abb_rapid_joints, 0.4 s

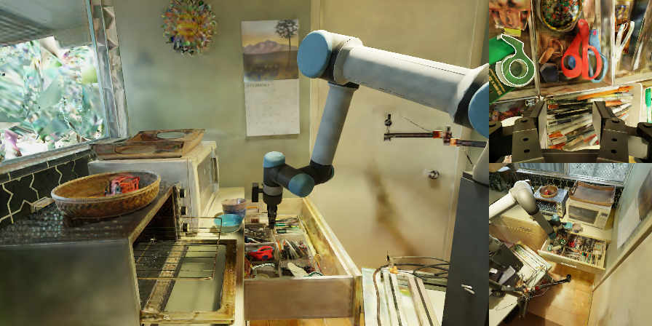R joints -223 -20 94 -179 -100 -48, 547 -394 27, 6 -30 -95, 4 -95 31, 41. Camera 512 642 496, 13 -97 -21, -99 -12 -4
MoveAbsJ [-223.3,-19.8,93.6,-178.6,-100.4,-47.7], vmax, fine, tool0;
g_MoveTo 40.8;

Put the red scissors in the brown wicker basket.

MoveAbsJ [-224.5,-2.4,73.5,-176.7,-100.3,-50.5], vmax, fine, tool0;
g_MoveTo 40.7;
